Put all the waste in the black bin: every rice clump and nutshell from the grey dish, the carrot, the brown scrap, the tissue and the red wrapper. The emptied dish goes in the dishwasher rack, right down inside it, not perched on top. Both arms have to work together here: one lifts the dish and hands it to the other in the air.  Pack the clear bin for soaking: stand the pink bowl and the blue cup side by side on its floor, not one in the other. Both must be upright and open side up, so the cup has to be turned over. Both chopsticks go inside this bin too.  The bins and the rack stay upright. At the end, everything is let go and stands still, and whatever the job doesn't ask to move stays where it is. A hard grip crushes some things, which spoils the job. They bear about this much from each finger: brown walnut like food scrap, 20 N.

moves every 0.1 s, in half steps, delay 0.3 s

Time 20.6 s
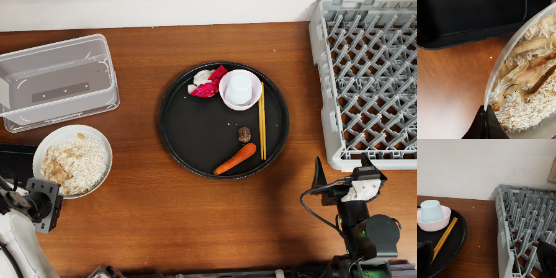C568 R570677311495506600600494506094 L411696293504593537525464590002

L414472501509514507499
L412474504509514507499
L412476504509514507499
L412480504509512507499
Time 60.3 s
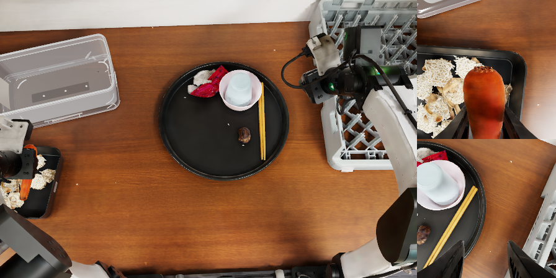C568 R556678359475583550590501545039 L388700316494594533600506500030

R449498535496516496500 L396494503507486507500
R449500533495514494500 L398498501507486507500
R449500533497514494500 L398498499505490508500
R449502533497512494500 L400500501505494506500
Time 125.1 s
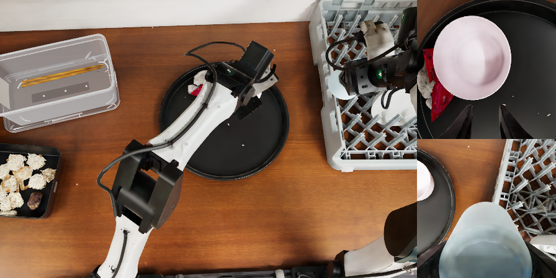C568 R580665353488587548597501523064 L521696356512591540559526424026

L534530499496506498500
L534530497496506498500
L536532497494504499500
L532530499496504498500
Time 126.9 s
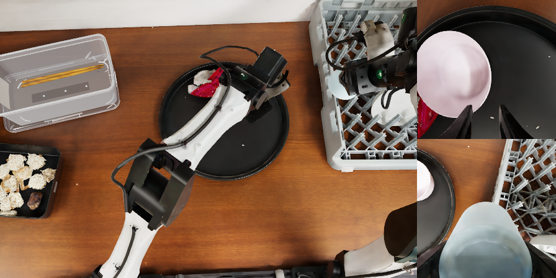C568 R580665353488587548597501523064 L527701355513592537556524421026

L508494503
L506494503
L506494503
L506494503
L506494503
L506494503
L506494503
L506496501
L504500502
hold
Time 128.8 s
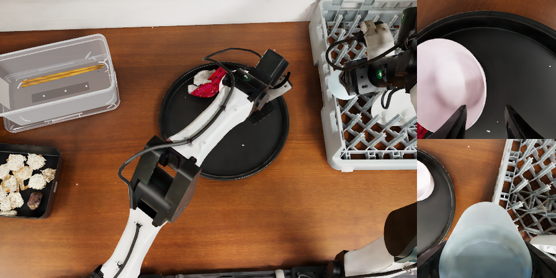C568 R580665353488587548597501523064 L530705357515591538557524421036

L499518510
L499522510500500500500
L497524508
L497518506
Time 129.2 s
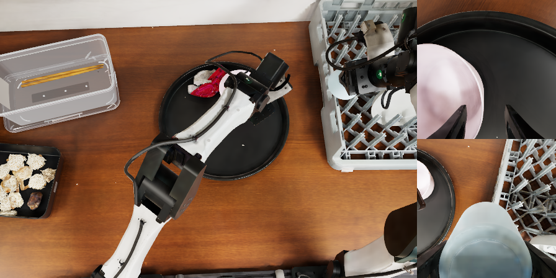C568 R580665353488587548597501523064 L531709359516591539557524421036

L494520505
L497524506500502502500
L497518506
L492512503
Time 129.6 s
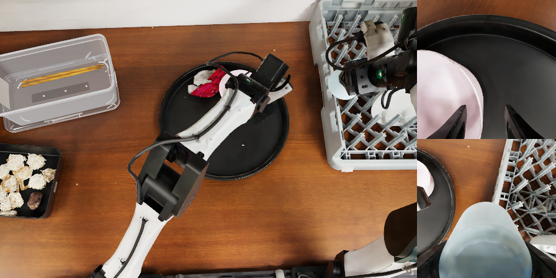C568 R580665353488587548597501523064 L532711360516591539557524421036

L490510499
L490510497
L490510497
L490512497
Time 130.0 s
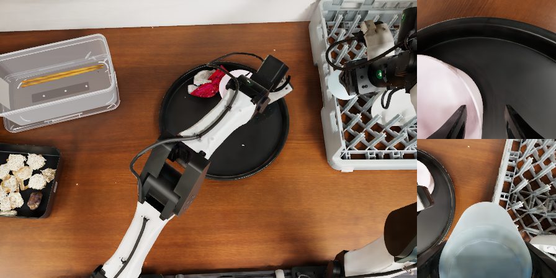C568 R580665353488587548597501523064 L533712361517590540557524422036

L490512497
L490512497
L490512497
L490512497
L490512497
L490512497
L490512497
L490512497
L490512497
L490510497
L490512497
L490512497
L490512497
L490510497
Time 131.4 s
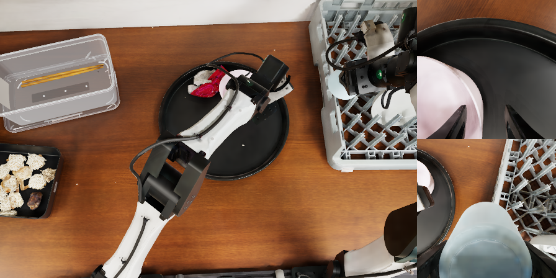C568 R580665353488587548597501523064 L533712361517590540556525421035

L490510497
L490512497
L490510497
L490510497
L490512497
L490512497
L490512497498498502494
L490510497498500502494
L490510497498500502488
L492506499498500502488
L492504499498498502488
L492504499498500502489
L492504499498500502491
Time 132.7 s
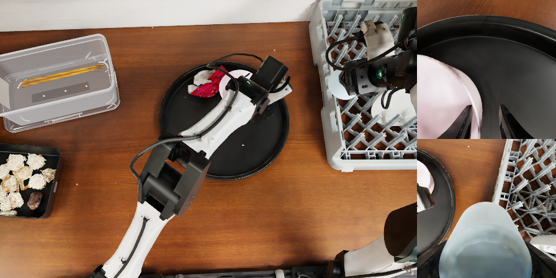C568 R580665353488587548597501523064 L533713361517590540556524421021

L492504499498500502493
L492504499498498502495
L492504499
L492504499
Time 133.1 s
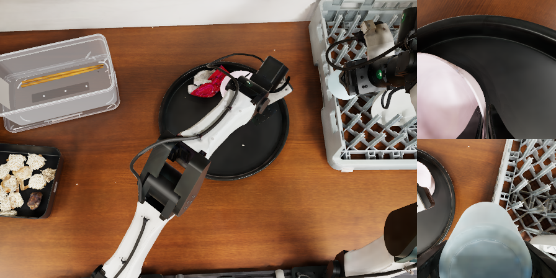C568 R580665353488587548597501523064 L533713361517590540556524421004

L492504499
L492504499498500502504
L492504499
L492494499
L492484499502500500500
L492460501504498498500
L492436499508498495500
L480416496509494493500
L467398495513492493500
L448388497513484491500
L430388498515476491500
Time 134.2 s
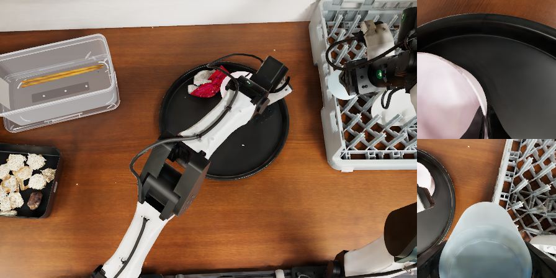C568 R580665353488587548597501523064 L532713360516591539556524421004

L421398497513472491500
L416406499513468493500
L416410503513468493500
L416410503515466493500
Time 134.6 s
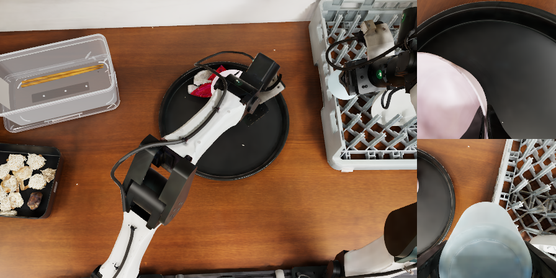C568 R580665353488587548597501523064 L523703357515590541562524425004

L414408503515466493500
L412408504514466495500
L412410502514468497500
L410414504514466497500
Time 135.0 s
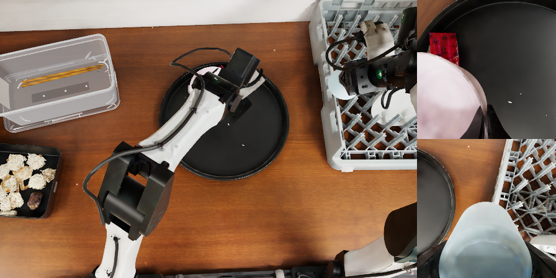C568 R580665353488587548597501523064 L511696356511589545572524435004

L410414504514466497500
L410416506512466497500
L410416508514468497500
L411412512516468497500
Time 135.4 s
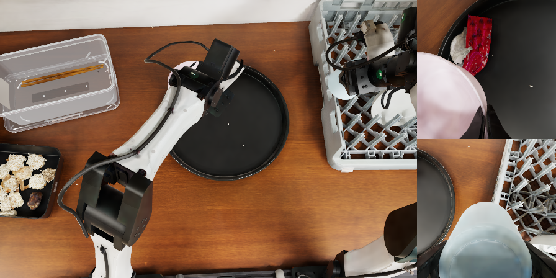C568 R580665353488587548597501523064 L498688357505588547581524446004

L413404514518468496500
L413400516518466496500
L416394521522466496500
L414394522522466496500
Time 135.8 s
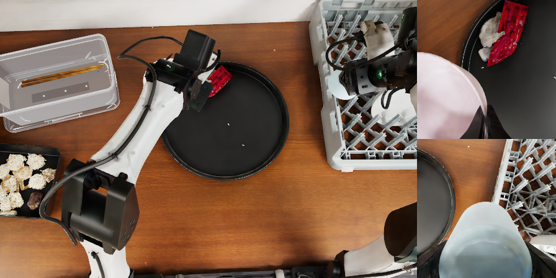C568 R580665353488587548597501523064 L485684357497589545587524458004

L412398522522466496500
L410400522522466498500
L410404522520466498500
L410414522520466500500
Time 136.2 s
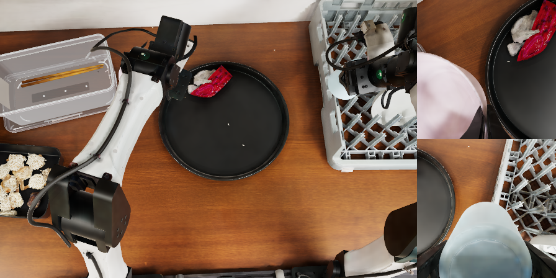C568 R580665353488587548597501523064 L472676360491588546593524472004

L408426524518466500500
L408444522514466501500
L406456526512466501500
L406466526510464503500
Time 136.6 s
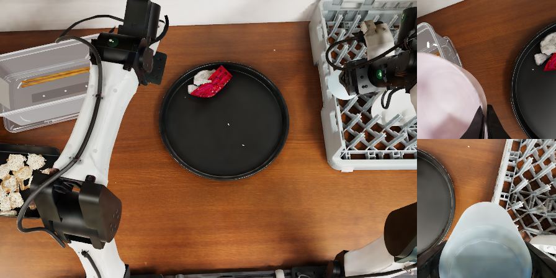C568 R580665353488587548597501523064 L459666363485586549596524488004

L406470524508464503500
L406474524510464503500
L404476524510464503500
L403480520510464503500
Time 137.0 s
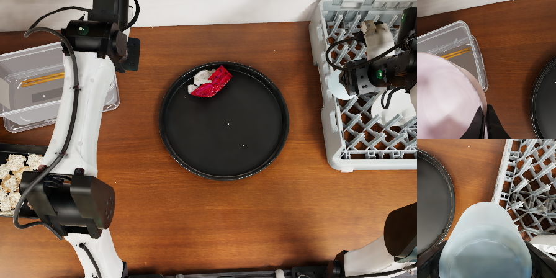C568 R580665353488587548597501523064 L445664368478585547597524503004

L403490520510464503500
L405498518510466505500
L407502518508466505500
L409508518510468505500
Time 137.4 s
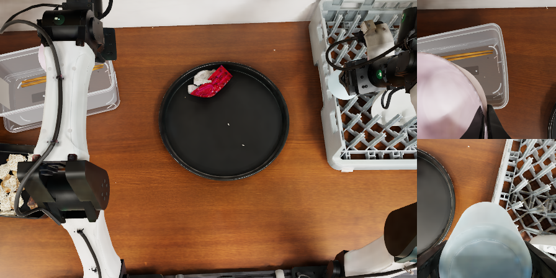C568 R580665353488587548597501523064 L430664372470584545595523519004

L411512518510470505500
L413516516510472505500
L417526513508478505500
L419532513506484505500
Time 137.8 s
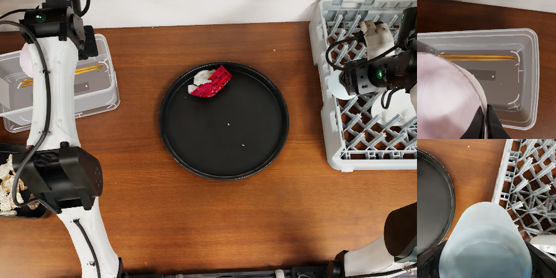C568 R580665353488587548597501523064 L417669375464584541592523533004

L422540505503488506500
L432554502498492504500
L442566501494496503500
L464576499488500499500
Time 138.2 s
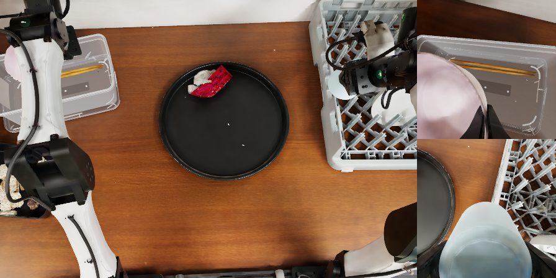C568 R580665353488587548597501523064 L403676378459582541588522543004

L480582498486502497500
L490582499486502495500
L494582499486502495500
L494574499488500497500
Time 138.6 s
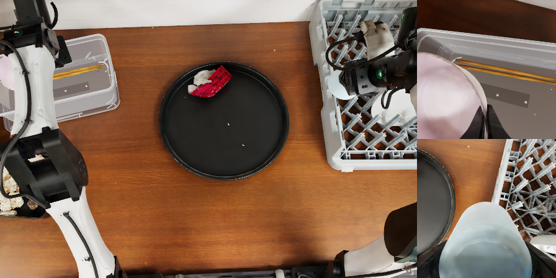C568 R580665353488587548597501523064 L398688378460584536587523543004

L494564499488500497500
L494548499492500499500
L492534501494500499500
L492520501
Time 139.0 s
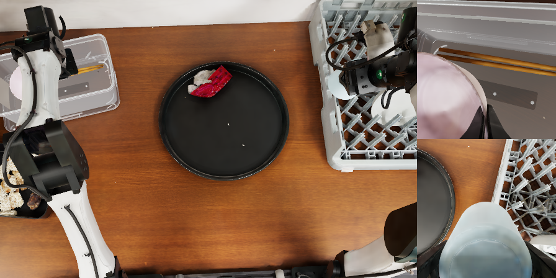C568 R580665353488587548597501523064 L398701377463588529588524540004

L490516503498500502500
L490512503
L490508503
L490508503500500502500
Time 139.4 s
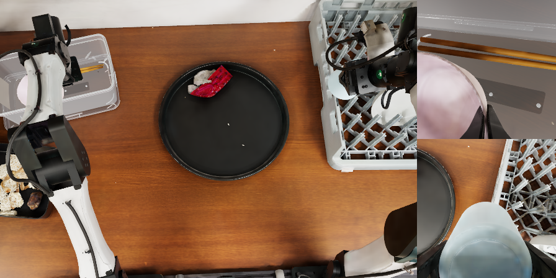C568 R580665353488587548597501523064 L398708377464590525589524539004

L492510501
L492516501498500500500
L490510501
L490508501
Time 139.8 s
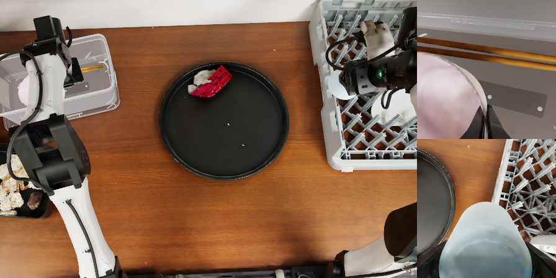C568 R580665353488587548597501523064 L398710377465590524589524539004

L490502503
L490500503
L490500501
L492500501
